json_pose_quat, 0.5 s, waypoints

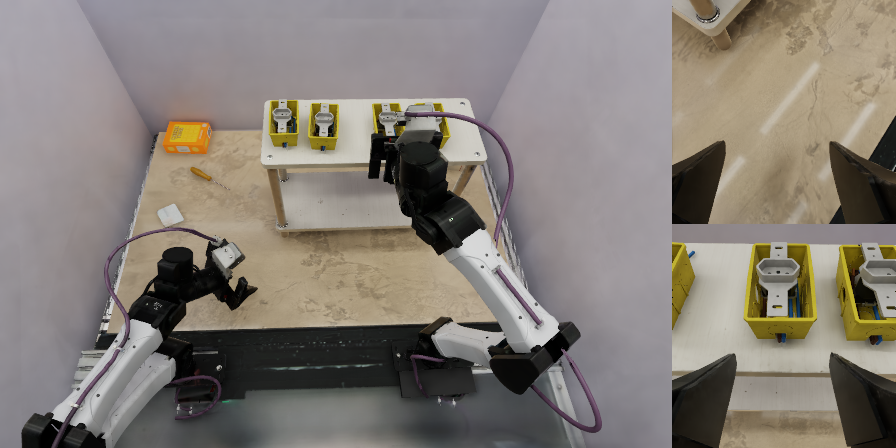R 338 -201 397, 98 -1 -20, -1 -100 1, 77. L 199 154 120, 52 -71 -47, -81 -59 0, 86. Camera -166 -26 983, 50 -6 -87, -7 -100 3
{"right": {"position": [0.338, -0.201, 0.397], "rotation": [0.008, 0.776, 0.000, 0.631], "gripper": 0.077}, "left": {"position": [0.199, 0.154, 0.120], "rotation": [0.234, 0.765, -0.389, 0.456], "gripper": 0.086}}

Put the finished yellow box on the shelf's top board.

{"right": {"position": [0.338, -0.200, 0.399], "rotation": [0.006, 0.775, -0.001, 0.632], "gripper": 0.078}}
